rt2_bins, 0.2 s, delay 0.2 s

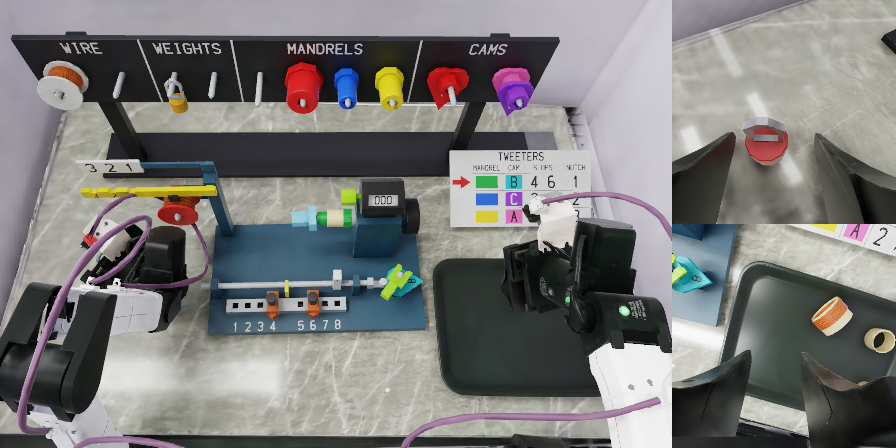R 268 -305 191, 62 17 -76, 27 -96 1, 47. L 371 386 36, 48 82 -30, 87 -50 2, 74. Camera -24 5 951, 46 -3 -89, -2 -100 3

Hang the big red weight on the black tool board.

0 128 128 128 128 128 128 120 128 128 128 128 128 128 34
